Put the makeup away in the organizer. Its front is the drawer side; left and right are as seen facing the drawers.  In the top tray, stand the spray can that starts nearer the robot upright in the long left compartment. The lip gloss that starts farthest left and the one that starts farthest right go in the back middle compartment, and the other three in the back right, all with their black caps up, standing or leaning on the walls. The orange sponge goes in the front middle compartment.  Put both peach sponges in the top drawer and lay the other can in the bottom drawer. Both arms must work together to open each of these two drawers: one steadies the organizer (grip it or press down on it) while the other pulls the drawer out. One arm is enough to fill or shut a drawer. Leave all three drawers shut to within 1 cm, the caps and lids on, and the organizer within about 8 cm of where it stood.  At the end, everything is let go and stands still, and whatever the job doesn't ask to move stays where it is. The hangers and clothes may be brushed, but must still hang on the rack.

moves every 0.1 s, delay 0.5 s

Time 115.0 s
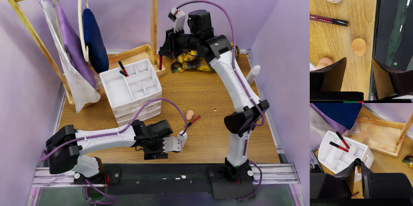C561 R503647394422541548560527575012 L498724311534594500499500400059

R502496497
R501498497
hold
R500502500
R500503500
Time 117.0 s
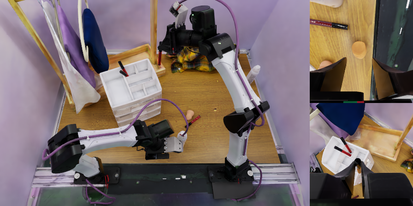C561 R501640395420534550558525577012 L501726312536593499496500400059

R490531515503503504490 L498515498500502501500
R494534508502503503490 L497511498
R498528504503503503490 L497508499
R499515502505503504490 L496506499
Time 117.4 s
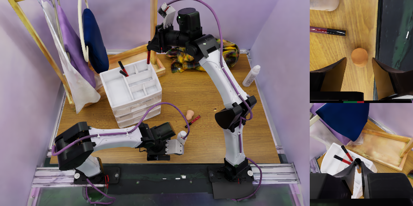C561 R490647401417530548555527579012 L502733312534594497493500400059

R499508502505503504490 L496505499
R499503503505503504490 L495505498500501501466
R499501503504502503490 L495505498500501501466
R499502502503502502490 L495505498500501501474
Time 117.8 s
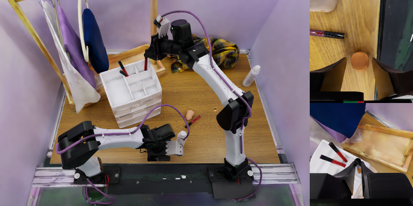C561 R488664403418534547556530577012 L502736312534594497493500400059

R499502502502502502490 L496503499500501501495
R500502501501502501522 L497501499500500501495
R500502500500502501522 L498500500500500500495
R500503500500502501520 L499500500500500500505
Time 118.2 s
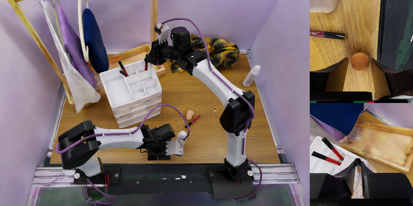C561 R488667403418531548556529578012 L502736312534594497493500400031

R500502500
hold
R500498501
R500498500
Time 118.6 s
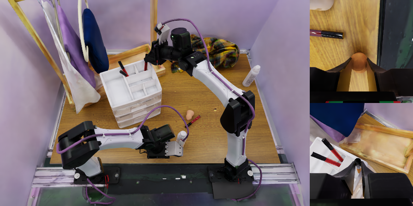C561 R488667403418530548556528578032 L501737312534594497492500400031

L495493498499499502500
L491487497499499504500
R505497497499500499500 L493473500500495502500
R509495494498499498500 L497460505502492499500
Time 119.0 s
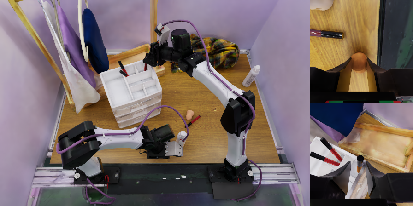C561 R488668403418530549557529577033 L501737312534594497492500400031

R518485491499499498500 L503447512507486494500
R525477489500499498500 L507441518510481490500
R533475483501498498500 L503443521512477488500
R538477478502497498500 L500447524512475488500
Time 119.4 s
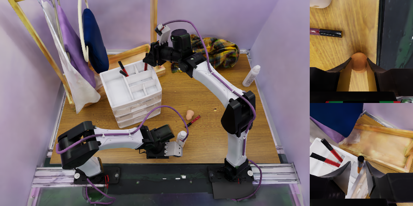C561 R488667403418529550557529577033 L499737310531595496492498400031

R532489481501497497500 L499460521510479491500
R529504475500495495500 L500462521509480492500
R525517471499494493500 L501463522510480491500
R527527468497494492500 L501461523510480490500
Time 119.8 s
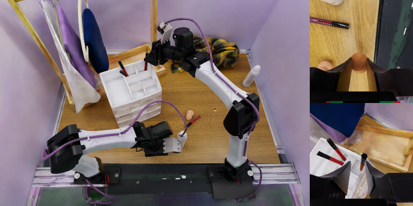C561 R491660400418528550557528577033 L499723313538592505503504400031

R528524466499495492500 L502456525511479488500
R529519465500495493500 L502454527511479488500
R528520464501494493500 L501455528511479488500
R526522464500494493500 L499456529511478488500
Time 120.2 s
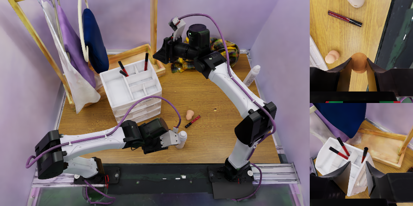C561 R501654392417525551556525579033 L498715316542589517518510402031

R525526465499494493500 L496456530511477488500
R524529465498494493500 L496455530512477487500
R524531465498494493540 L496454531512477486500
R524531464498494493540 L495454531512477486500
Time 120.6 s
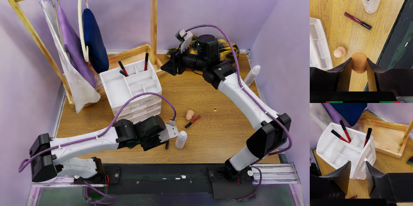C561 R509657381418529549555522580033 L498707320546583530533516407031

R523531464498494493533 L495454532512477486500
R522532463497494493506 L495453532512477485500
R522533463497494493500 L494452533513477485500
R522535464496495493500 L494452532513477484500
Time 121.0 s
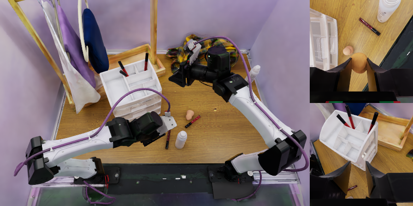C561 R517661369417530547554519582044 L496699326546577543548519414031

R521536464496495493500 L494451533513477484500
R521537464496495493500 L494450534514477483500
R520537464496495494500 L494451534514478483500
R519538464496495494500 L493451534514478483500
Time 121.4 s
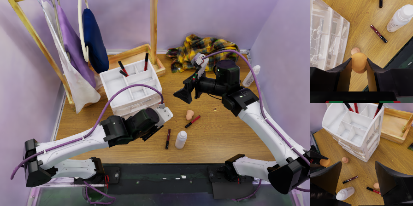C561 R524666358417532546552515584077 L494692331544571555561521424031

R519539464496495494500 L493451534514478482500
R517539465496495494500 L493451533514478482500
R517542466496495494500 L492453534514477482500
R515544466495495494500 L491454535514477482500
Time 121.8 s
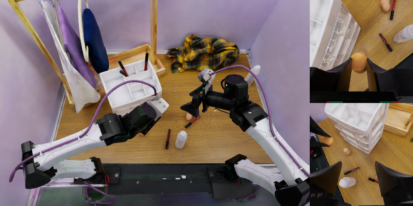C561 R530672346417533545551512585077 L492686337539563567574522436031

R514544468495495494500 L491455534514477483500
R513547470496495494500 L490457536514477483500
R512548471497496494500 L490459537514477483500
R510549474497496494500 L490463535513478484500
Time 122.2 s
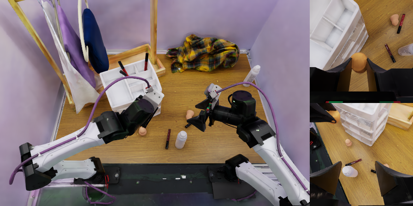C561 R536679336417533545550508586077 L490680344534555577584520449031

R506548480497496495500 L490465535513478484500
R502545487498497495500 L491466532513479485500
R499543491498497495500 L491467530513481485500
R498536494499497495500 L491468527512482486500
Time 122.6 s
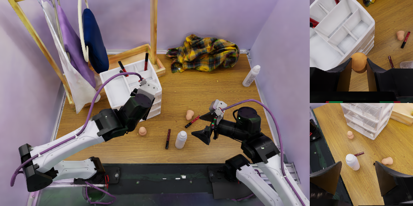C561 R540688327416531545548504588077 L487674351525546585592516464031

R500523499500499497500 L492470522511485487500
R499518502 L493473519509487489500
R498516502500500497500 L493475517508488490500
R497516502499499497500 L493477516508489491500
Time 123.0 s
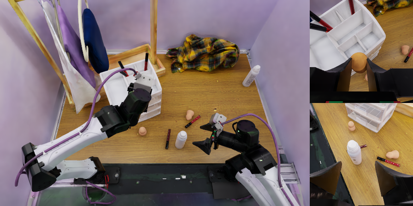C561 R541701321415532543546502589077 L485672358516539591597512478031

R497516501499499497500 L493476515508489491500
R498515503 L494476515508490491500
R497514502 L494477515508490491500
R497514501 L494478514507490491500
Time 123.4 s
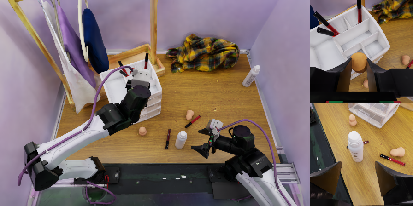C561 R541706321415531543545500589077 L483670362511535593599508486031

R499511501 L495479512507491492500
R500509501498500498500 L495480510506492493500
R501506501497500498500 L495479509506492493500
R501507501497500498500 L495480509506493493500
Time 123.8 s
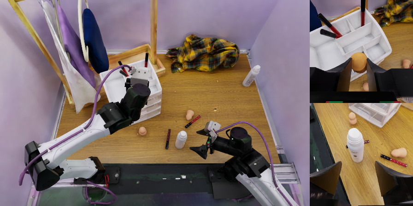C561 R540709321415531542544498590077 L483670364508533594599507489031

R501507500496500498500 L496480509506493493500
R500507499496500497500 L497481507506494494500
R500507499496499497500 L498485505504495495500
R500506499497499498500 L499491502503497497500
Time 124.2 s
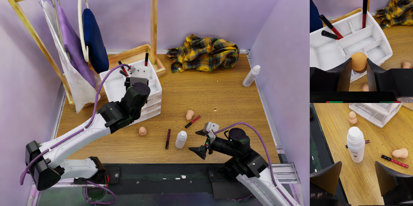C561 R539710321415531542544497590077 L482670365507532595599506491031

R501503500 L499498501
L500502499
R499499498 L501504499
R499499498 L501505499
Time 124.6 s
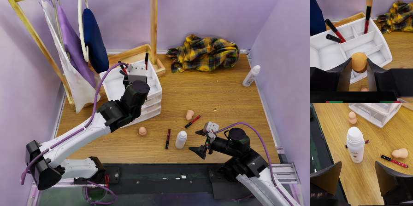C561 R539711321415532542544498590077 L481665367503527596600501497031

L501505499
L501504499
L501504499
L501504499
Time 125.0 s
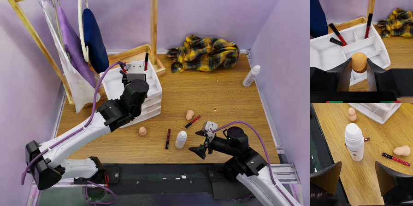C561 R539712321416534541544500590077 L481663368501525597600499499031

L501504499
L501504499
R496497505502502501500 L501507500
R491492510504503503500 L502509502500501499500
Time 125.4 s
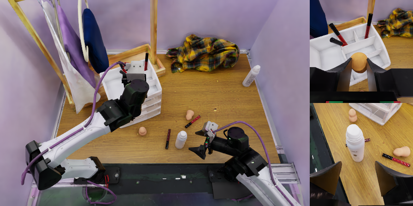C561 R539712321415533541543499590077 L481663368501525597600499499031

R483492513504502503500 L502519502
R478494515503502504500 L502526502500500500500
R476499516501503503500 L501527501
R475500516501503503500 L500523501500500500500
R476498516501504504500 L500515501
R478496517501505504500 L500510501
R481495516502505505500 L500504501
R484493514502505505500
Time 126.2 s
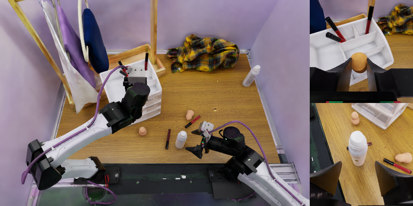C561 R534713322414533538539497592077 L481671368501527596600501499031

R487493512502505505483 L500499501501500499515
R490494509501504504483 L500499500501500499515
R493494508501504504487 L499500500500500499512
R496494506500504503500
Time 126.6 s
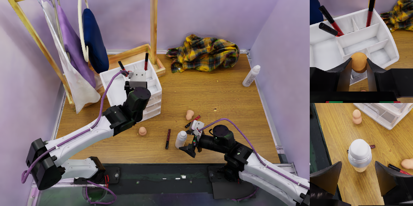C561 R527717324414537536538499592077 L481676368501527596600501499031

R497494505500504503500 L497496498498500502500
R498495504500503503500 L496492497497500503500
R498495504500503502468 L495481496496500503500
R499496504500503502468 L495468495495500502500
